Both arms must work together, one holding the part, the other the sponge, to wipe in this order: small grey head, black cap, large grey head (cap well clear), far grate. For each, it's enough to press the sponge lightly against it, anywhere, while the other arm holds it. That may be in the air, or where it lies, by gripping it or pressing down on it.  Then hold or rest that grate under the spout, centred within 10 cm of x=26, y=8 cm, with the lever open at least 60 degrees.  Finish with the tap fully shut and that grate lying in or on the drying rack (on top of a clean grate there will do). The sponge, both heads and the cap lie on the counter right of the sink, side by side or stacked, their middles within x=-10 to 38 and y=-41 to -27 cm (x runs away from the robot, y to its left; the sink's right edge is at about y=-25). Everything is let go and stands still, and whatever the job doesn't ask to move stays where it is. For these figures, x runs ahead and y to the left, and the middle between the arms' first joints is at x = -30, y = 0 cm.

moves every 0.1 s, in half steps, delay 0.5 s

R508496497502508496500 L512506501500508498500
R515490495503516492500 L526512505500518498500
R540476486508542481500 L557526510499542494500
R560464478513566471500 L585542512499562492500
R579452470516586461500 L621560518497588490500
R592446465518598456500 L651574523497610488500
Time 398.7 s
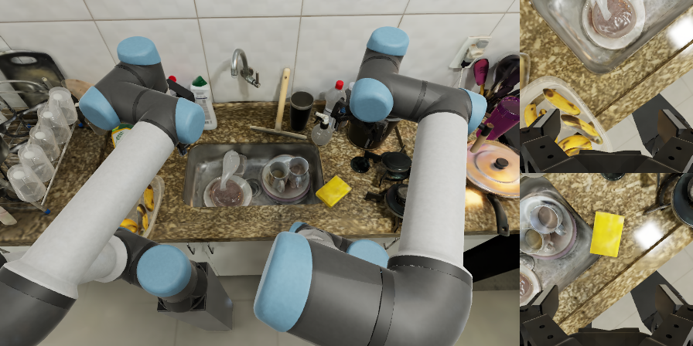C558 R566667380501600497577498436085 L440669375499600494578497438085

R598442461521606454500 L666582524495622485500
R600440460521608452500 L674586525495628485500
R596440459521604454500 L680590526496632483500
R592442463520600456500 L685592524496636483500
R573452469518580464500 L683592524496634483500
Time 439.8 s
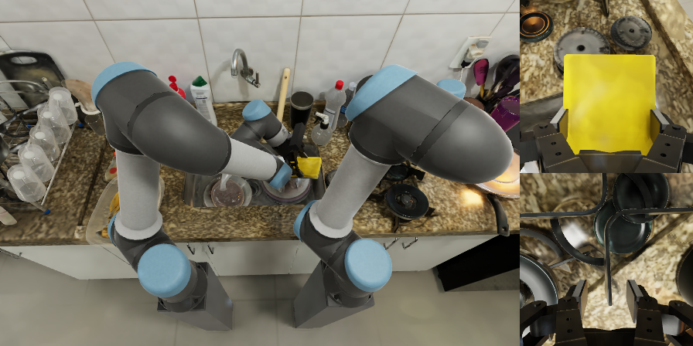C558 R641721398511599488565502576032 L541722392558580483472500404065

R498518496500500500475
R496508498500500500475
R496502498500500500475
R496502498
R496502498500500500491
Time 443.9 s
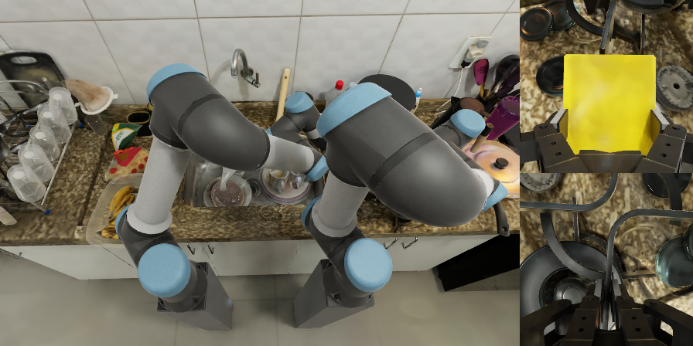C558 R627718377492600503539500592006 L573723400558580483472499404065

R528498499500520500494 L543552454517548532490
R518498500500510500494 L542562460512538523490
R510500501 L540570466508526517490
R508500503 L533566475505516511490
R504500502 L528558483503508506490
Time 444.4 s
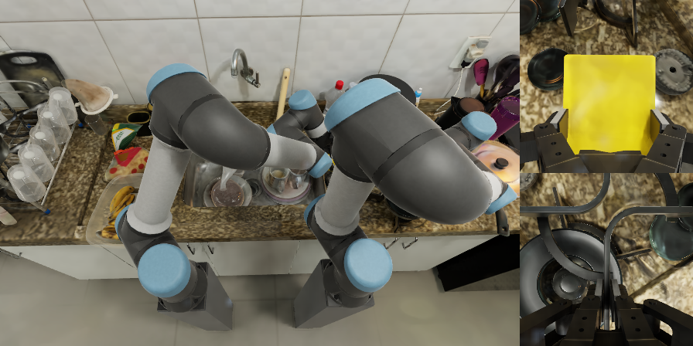C558 R634718376493600505557500582006 L572726399549584479461500408065

R504500502 L519544490502504502520
L513532495502502500520
L508520499500500500520
L506512501500500500520
L504506502500500500519
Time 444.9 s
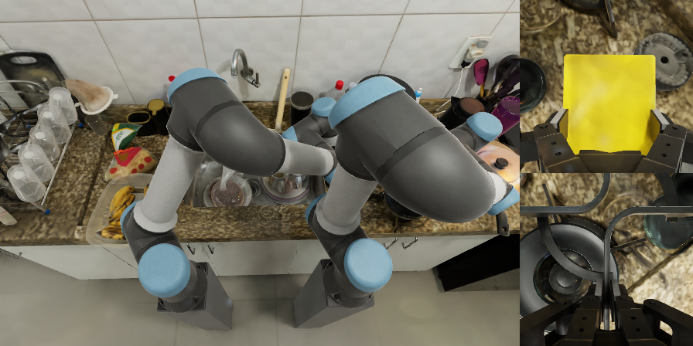C558 R636717376493600505562500578006 L578736393534591476444500417065

L504502502500500500505
hold
hold
hold
hold
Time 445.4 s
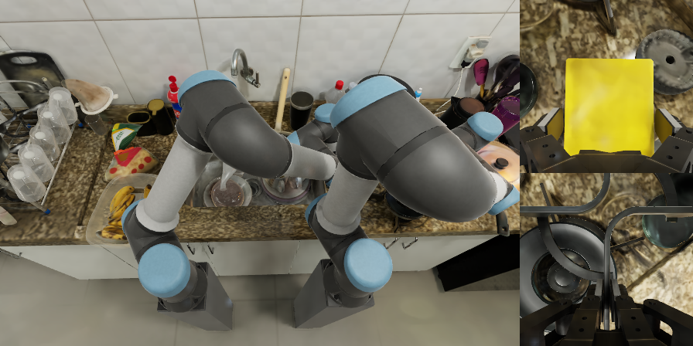C558 R637717376493600505562500578006 L579739392534591476444499417082

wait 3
L494488503
L489474507
R483498508500496500494 L470438515500496500495
R466496515500490500494 L453406524500490498495
R424492533500478500494 L424372533500472498480
R391488548500468500494 L398348536500456498480
R357486560500458500494 L382338539500444498469
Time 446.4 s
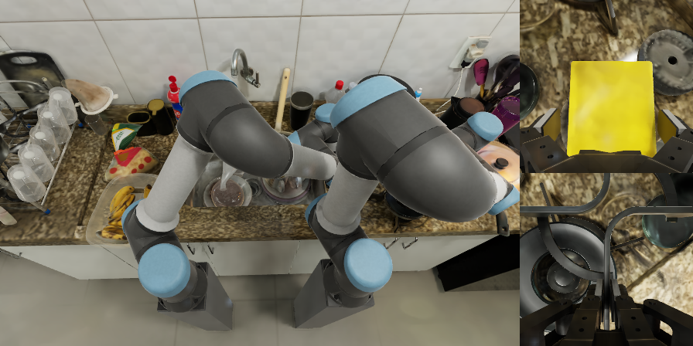C558 R637717376493600505562500578006 L579739392534591476444499417085

R334484570500450500494 L374336540500438498471
R316482577500444500494 L380352537500440498471
R303480581500440500494 L390368532500446498477
R312482578500444500494 L413398524500458498483
R324482571500448500494 L434424518500468498489
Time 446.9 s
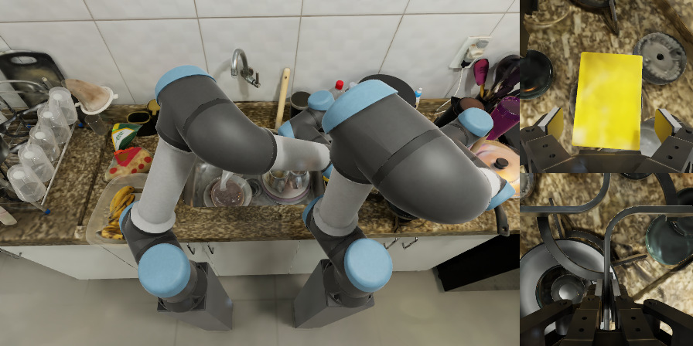C558 R629717379493600505556500583006 L572725396536591479452500412076

R364486555500460500494 L457452512500480500494
R401488543500470500494 L473472505500488500500
R439492526500480500494 L484486502500492500500
R466496517500488500494 L490492501
R483498508 L492496501
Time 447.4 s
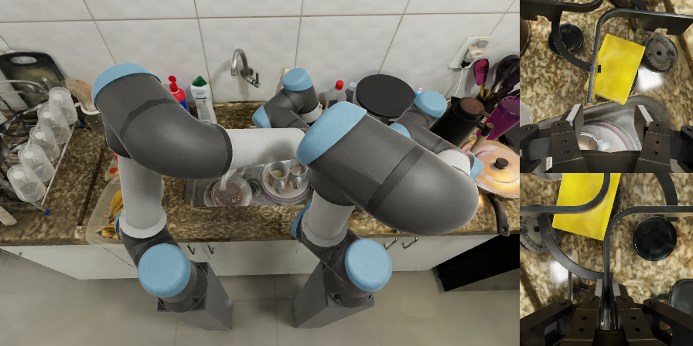C558 R603714391492600503531500595006 L556704401541591491478500402044

R491498505 L494498501
R498500504 L496498502
hold
hold
hold
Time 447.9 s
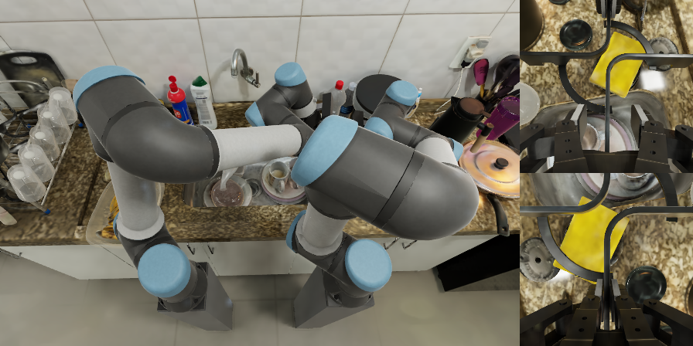C558 R588712397492600501516500599006 L552700402542590493485500401040

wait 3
L500518500500502498492
L498536500500502496492
L498560502501502494486
L500580502501500494486
L500580500500500496489
L500576500498500498492
